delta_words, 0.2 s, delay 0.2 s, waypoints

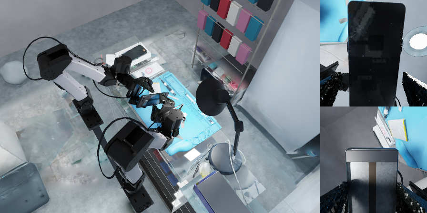R -8 896 589, -31 16 94, -42 86 -29, 74. L -55 877 590, 73 14 -67, 43 -86 29, 93. Camera 1038, 0 85 53, 100 0 0

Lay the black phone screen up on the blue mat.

R left 1 tipaway 0 close 16 L right 2 up 2 near 1 tipright 1 open 1
